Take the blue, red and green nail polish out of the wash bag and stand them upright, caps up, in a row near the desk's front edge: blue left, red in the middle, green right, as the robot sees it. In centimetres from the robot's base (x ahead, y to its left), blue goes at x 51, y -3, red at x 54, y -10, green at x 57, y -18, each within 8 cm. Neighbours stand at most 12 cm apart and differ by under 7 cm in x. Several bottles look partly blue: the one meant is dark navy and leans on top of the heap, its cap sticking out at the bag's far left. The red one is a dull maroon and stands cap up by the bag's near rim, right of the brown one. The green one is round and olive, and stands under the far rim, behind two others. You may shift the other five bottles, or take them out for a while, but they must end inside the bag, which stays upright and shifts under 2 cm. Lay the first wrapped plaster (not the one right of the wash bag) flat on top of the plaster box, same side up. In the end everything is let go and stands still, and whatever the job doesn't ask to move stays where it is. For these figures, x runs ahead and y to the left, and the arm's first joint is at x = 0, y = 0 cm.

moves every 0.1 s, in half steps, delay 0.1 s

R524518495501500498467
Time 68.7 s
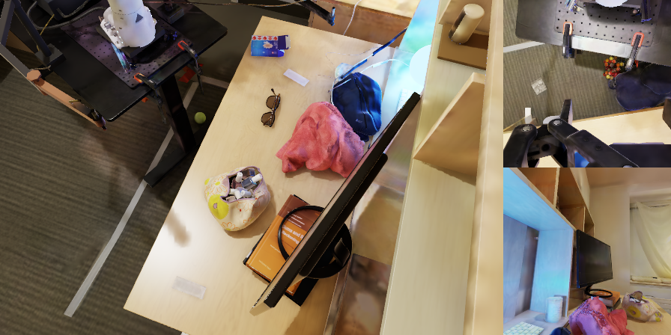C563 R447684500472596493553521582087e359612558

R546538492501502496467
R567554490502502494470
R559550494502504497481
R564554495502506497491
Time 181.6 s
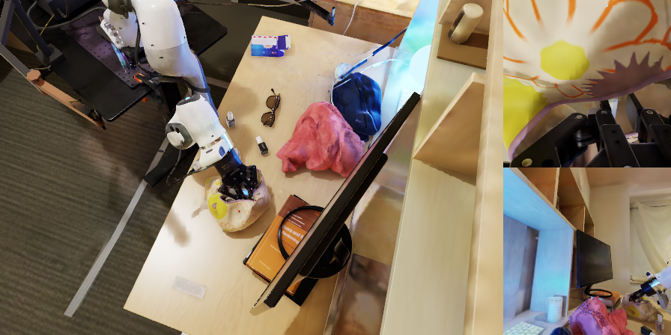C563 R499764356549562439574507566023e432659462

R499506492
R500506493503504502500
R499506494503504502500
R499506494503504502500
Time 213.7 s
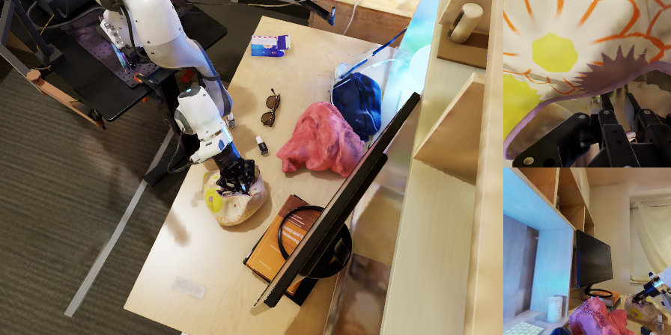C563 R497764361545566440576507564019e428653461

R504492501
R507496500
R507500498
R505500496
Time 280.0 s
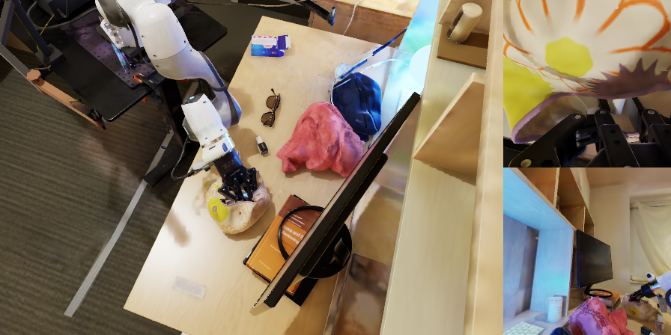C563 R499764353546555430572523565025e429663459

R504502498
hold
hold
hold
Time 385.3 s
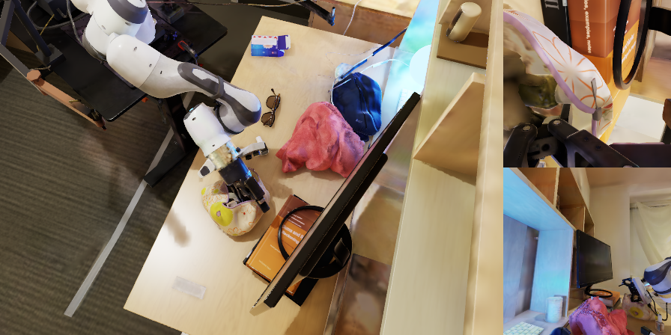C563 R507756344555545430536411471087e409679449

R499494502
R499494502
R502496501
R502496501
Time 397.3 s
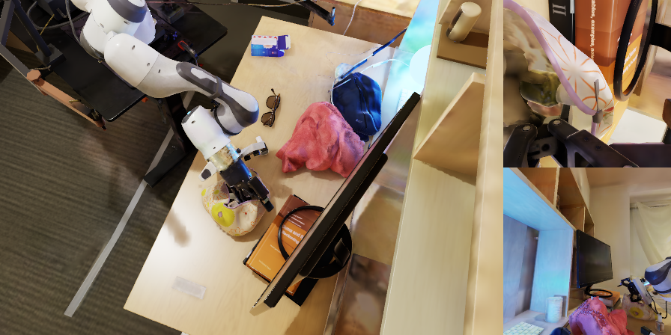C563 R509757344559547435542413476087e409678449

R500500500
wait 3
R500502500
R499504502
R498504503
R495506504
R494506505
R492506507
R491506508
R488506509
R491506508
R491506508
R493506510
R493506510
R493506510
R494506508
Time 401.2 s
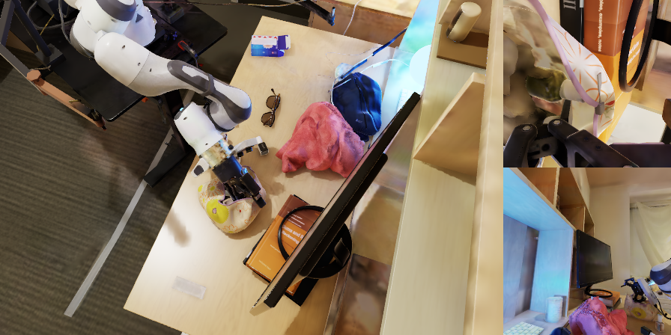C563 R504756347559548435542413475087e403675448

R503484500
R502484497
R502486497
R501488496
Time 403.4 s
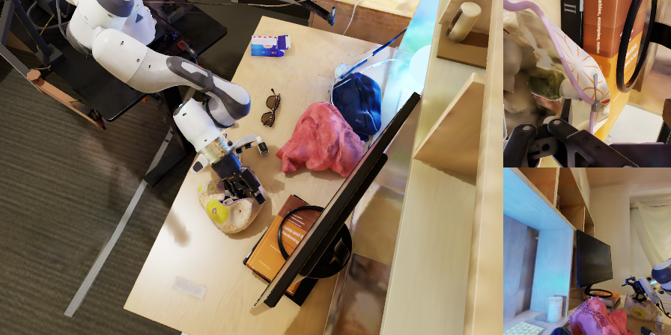C563 R503755350559549435544414475087e402672449

R467468535508500509500
R464460538508496516500
R465458544509490524500
R465452547511484536500
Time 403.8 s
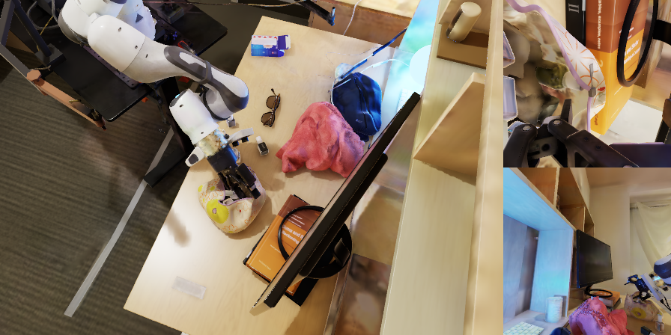C563 R499751353556554437547417471087e402662451

R469444549511478543500
R473444550507474545460
R479450552504470545460
R483472550498466543460
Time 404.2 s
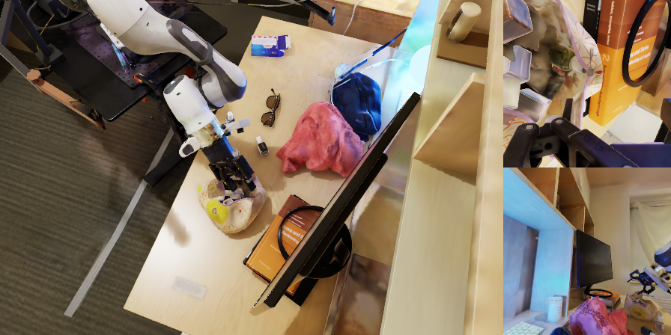C563 R495744357550567444564428471078e408643459

R487494545493460540460
R492512541490456537460
R493526537488452536460
R497530535488450536460
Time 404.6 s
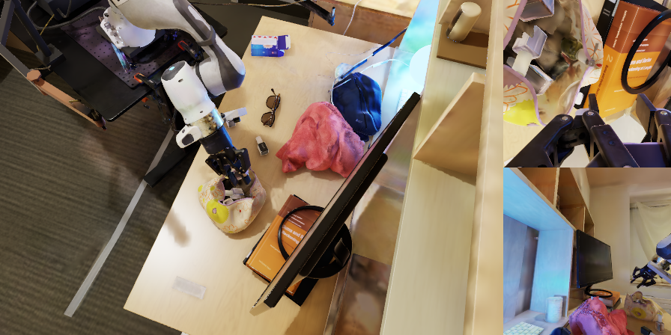C563 R492739361545573449579441484037e413632467

R501530536488450536468
R505528536488450536479
R507524538487448535488
R509524539487448535500
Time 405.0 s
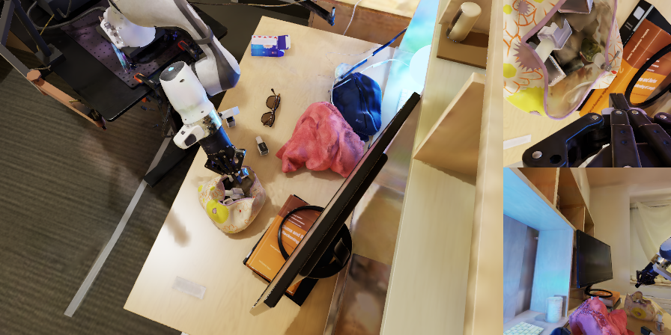C563 R490742363543577453589454504001e413631469

R507526538487448535500
R505526536487448538500
R507528535487448538500
R509528534488448536500
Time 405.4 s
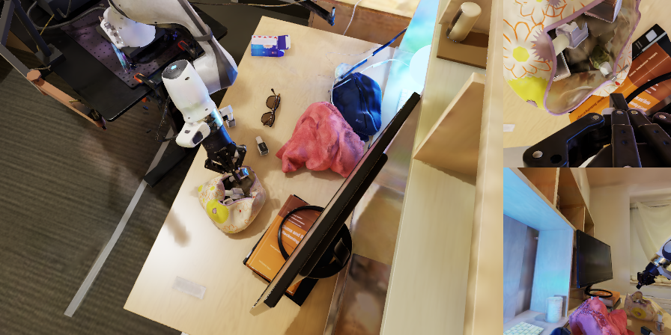C563 R490743366540581457592469526000e415629470

R511528536488448536500
R513536537488448533500
R515542536489450529500
R517544535491456526500
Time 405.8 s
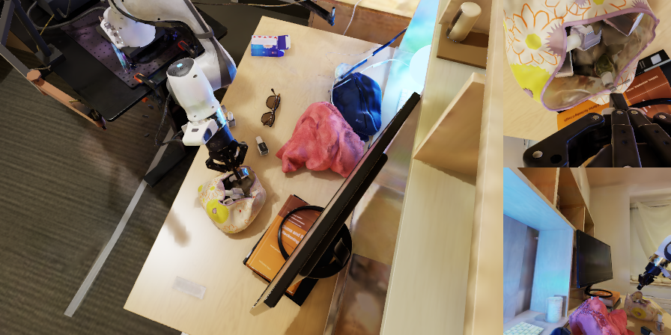C563 R490744368536584459588485545000e417628472

R517544530493462520500
R520544527494466518500
R522546524495468516500
R523548522495470516500
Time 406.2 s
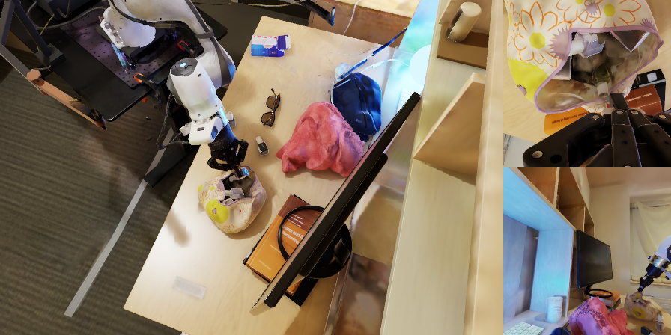C563 R490747371534585460582494557000e417629472

R526548519495470514500
R525546516496474512500
R522540514498478509500
R522536511498482506500
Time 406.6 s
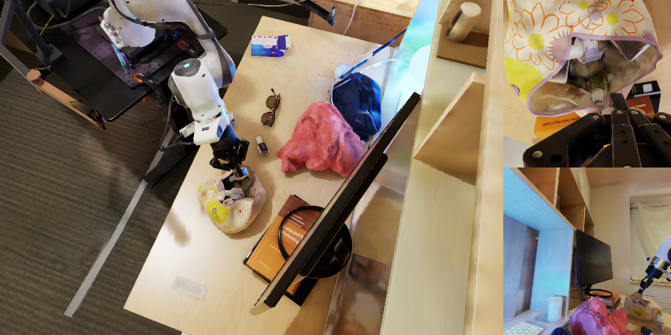C563 R491749372533586461578499563000e418629472

R521532508498484506500
R521530508499486504500
R521530508499486504500
R521530508499486504500
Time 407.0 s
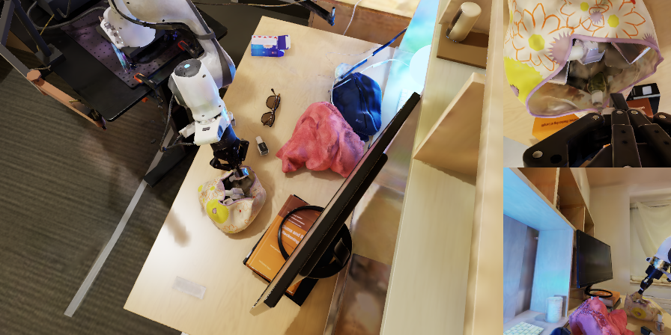C563 R491749372533586461577500564000e418630472

R521528506500488503500
R519520502499492502500
R514510498
R508500496
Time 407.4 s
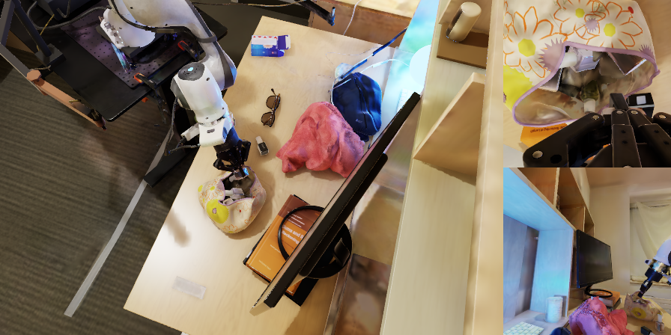C563 R492753374533587463573502568000e419631471

R504496498
R501494498
R499496502
R499498502
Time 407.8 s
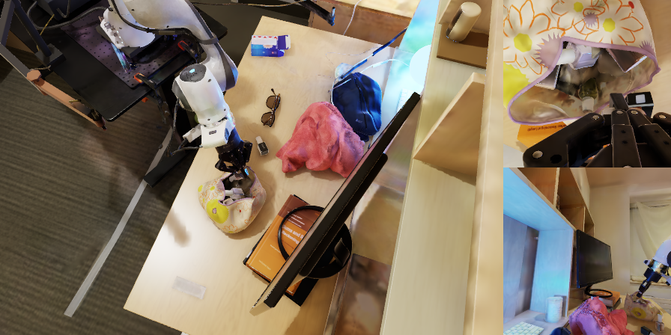C563 R494753373533587463573502569000e420632470

R498498503
R498498503
R498498503
R498498503
R498498503
R498498503
R498498503
R498498503
R498498503
R498498503
R498498503
R504512505501496498500
R510526510503492500500
R512536507500492500500
R513544502500492500500
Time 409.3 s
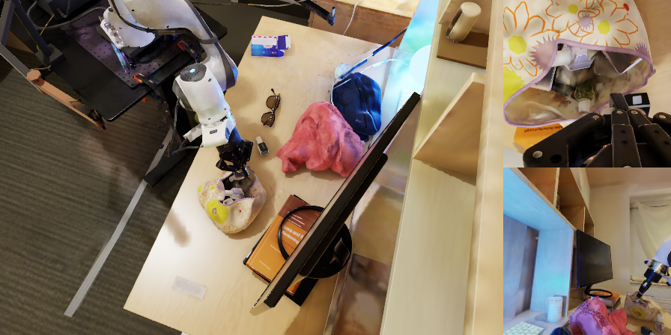C563 R494754375534587464572501570000e419633470

R514544498500494500500
R516542495
R518530493
R520520493
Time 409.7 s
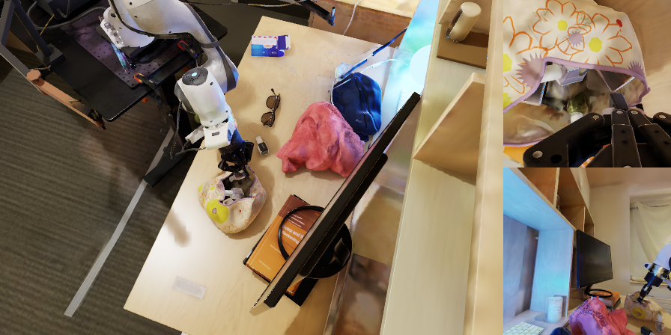C563 R495759377534587465571501571000e420635468

R521516496
R522516497
R523516500
R521514498
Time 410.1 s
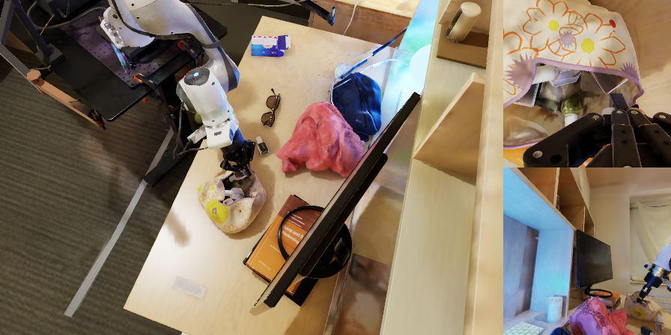C563 R497760378535587465570500571000e421635468

R521512498
R520514500
R517514498
R514514495
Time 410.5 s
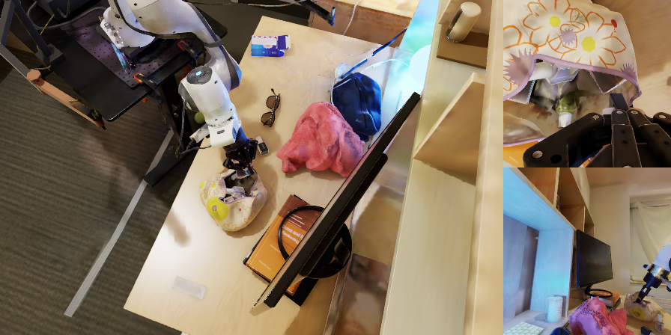C563 R499760379535587465569501572000e421635469

R503512490
R495510484
R490500480
R486490475498502499500
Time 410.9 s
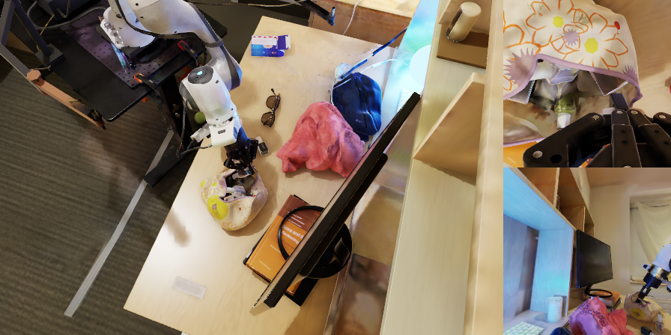C563 R499760379535587465569501572000e422635469

R481478468497502498500
R478466466
R479458467495500496500
R481450471495498496500
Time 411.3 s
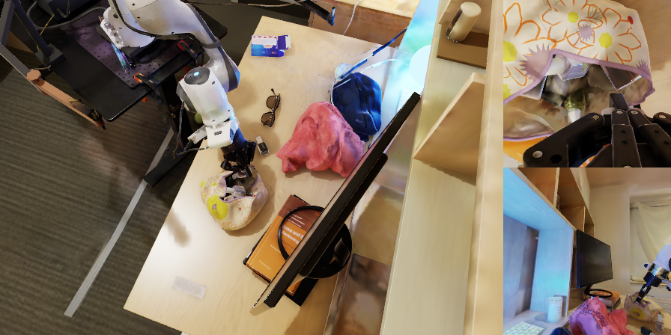C563 R497758376535586464570501571000e421635468

R489460482
R493474490
R494488498
R496494502
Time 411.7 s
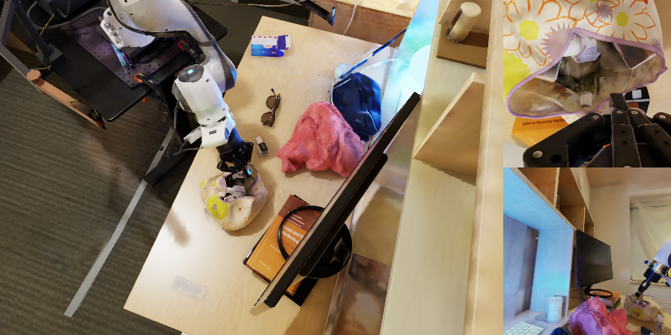C563 R495753373537585462571501570000e418633468

R496496502
R494496501
R494496501
R493498502
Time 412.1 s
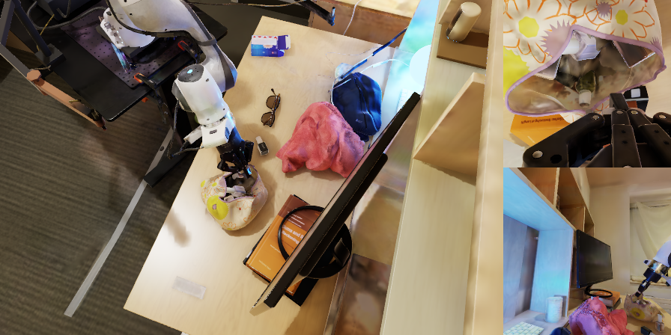C563 R495753373537585462570502571000e418633468

R495500504
R496500505
R499500504
hold
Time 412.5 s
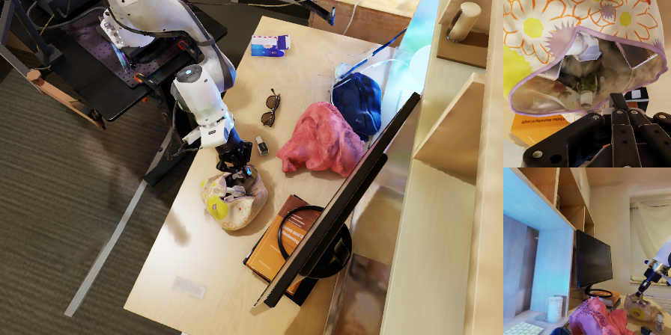C563 R495753373537585462569502572000e417633468

hold
hold
hold
hold
R498508486488494496521
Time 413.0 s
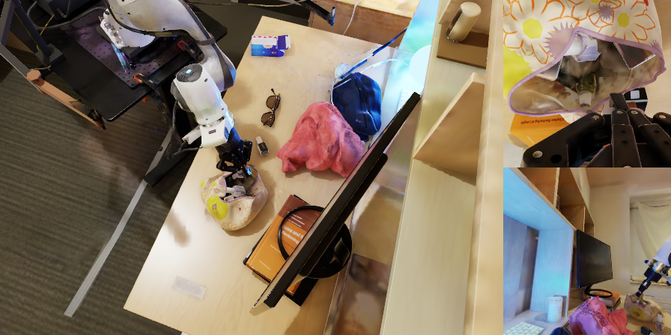C563 R495753373537585463569502572000e417633468

R495514474478488493521
R493522462467482491518
R493532455461480489508
R501540456464480488500
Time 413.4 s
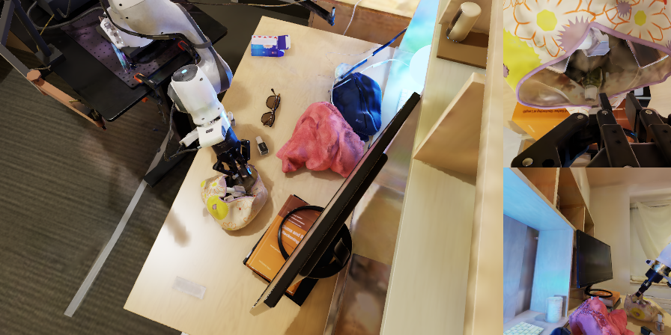C563 R493753371540581457565508576021e415635466

R509542457468482486500
R517538460471484486500
R524532458474488485500
R523526460477492488500
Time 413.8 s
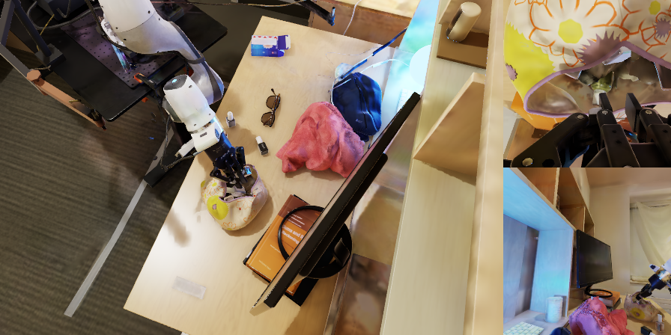C563 R492758368548572450558517580021e413642461

R526522462483494490500
R525520464487496490500
R522514467489498492500
R519514467489500492500
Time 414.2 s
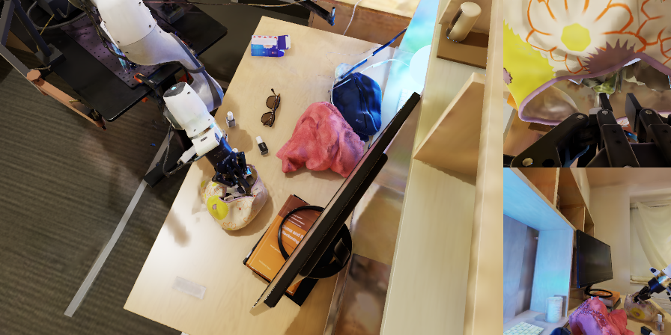C563 R494761365551568448556520581021e413648457

R520516470490500493500
R520516473492500491500
R518514476493500492500
R516510479492500494500
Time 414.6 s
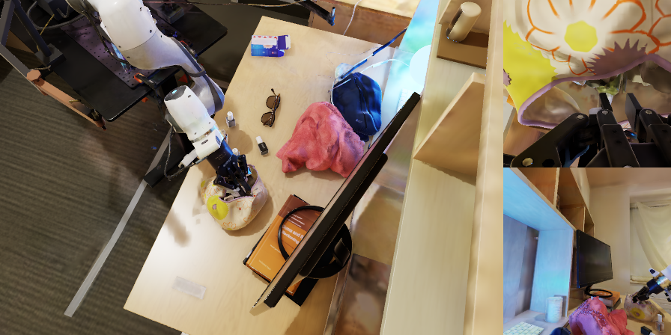C563 R495762364552567447556520581021e413651456

R512508481494500495500
R510506483494500495500
R510508483494500495500
R509508484494500495500
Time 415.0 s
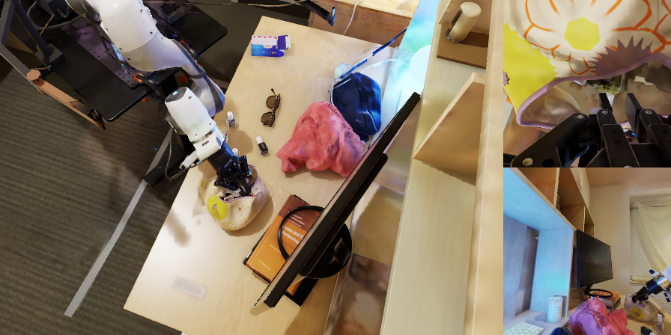C563 R496762363553566446556521580021e413652456

R507508490
R505506494
R504500498
R503496500
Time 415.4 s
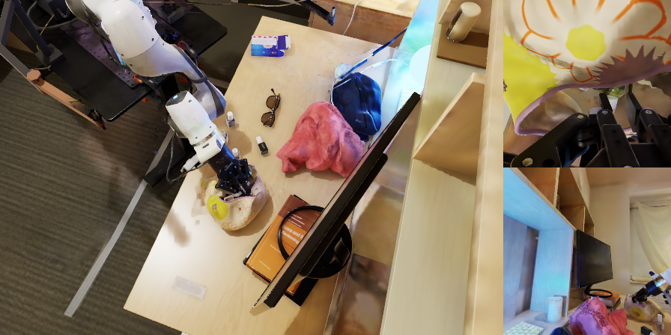C563 R496763361554564445556521580021e413655455

R502494501
R500496503
R499498504
R498498503
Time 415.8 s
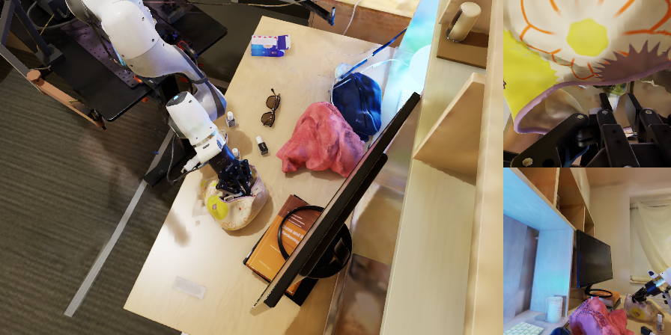C563 R497763361554563445556522580021e413656455

R498498503
R498498503
R498498503
R498498503
R496498505
R496500505
R496500505
R496502505
R496502505
R496502505
R496502502
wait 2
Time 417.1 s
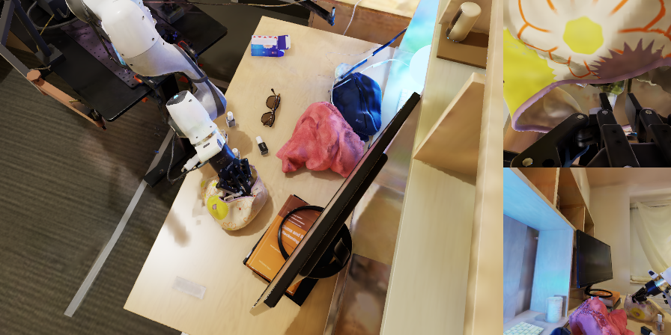C563 R497763361554563445556522580021e413655455

hold
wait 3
R502500497504504495500
R504502495507506490500
R505502494509508484500
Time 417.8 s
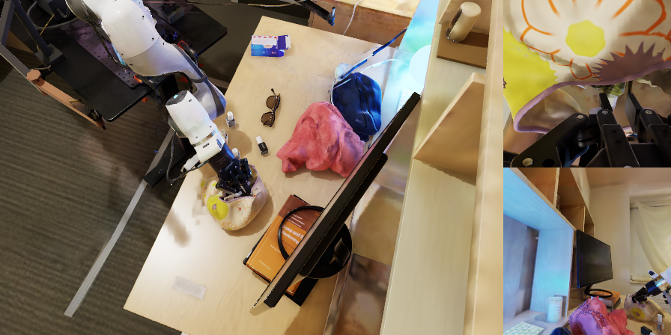C563 R497763361554564445556522580021e413655455

R506502492510508480500
R507502488511510478500
R505506486511510476500
R508510486508508479500
